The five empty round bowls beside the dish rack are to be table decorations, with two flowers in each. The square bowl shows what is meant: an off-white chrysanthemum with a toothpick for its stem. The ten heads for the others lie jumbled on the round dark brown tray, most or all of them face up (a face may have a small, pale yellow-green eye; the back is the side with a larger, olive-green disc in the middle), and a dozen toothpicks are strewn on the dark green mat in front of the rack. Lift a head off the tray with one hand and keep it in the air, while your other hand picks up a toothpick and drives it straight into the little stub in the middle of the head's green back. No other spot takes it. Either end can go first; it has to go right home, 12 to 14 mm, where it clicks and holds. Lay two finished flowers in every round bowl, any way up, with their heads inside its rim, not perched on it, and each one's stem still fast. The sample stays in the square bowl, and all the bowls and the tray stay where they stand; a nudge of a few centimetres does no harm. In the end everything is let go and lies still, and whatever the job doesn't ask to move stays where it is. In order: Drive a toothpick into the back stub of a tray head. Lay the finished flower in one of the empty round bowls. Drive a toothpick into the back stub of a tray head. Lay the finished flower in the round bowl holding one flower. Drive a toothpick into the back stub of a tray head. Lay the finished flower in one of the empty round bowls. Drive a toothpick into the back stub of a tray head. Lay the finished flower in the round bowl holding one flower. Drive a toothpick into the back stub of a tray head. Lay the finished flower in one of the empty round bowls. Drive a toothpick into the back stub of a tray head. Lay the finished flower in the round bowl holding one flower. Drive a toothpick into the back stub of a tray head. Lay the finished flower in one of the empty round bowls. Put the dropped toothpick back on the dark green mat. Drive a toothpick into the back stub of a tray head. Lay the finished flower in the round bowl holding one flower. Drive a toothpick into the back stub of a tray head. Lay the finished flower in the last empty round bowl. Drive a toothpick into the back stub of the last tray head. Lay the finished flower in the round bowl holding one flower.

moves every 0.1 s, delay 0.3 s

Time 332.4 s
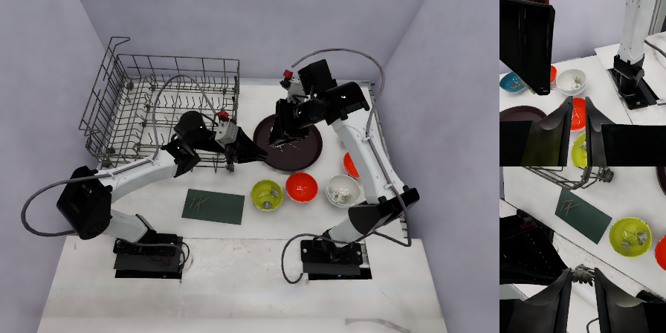C563 R525665357443579523581551528026 L520666344598493483483508402013

L476559490482477520500
L479551495486481517500
L477551496488482517500
L475552495490483516500
L474551493491484516500
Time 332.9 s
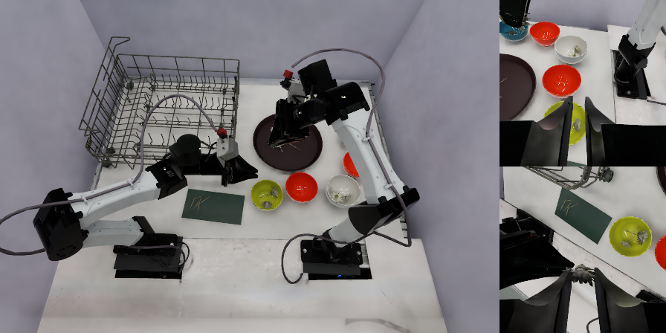C563 R525665357443579523581551528026 L514679337599510508509488401013

L471551492492484516500
L469549495493484516500
L469550495493484516500
L466552497491483517500
L465552498490481517500
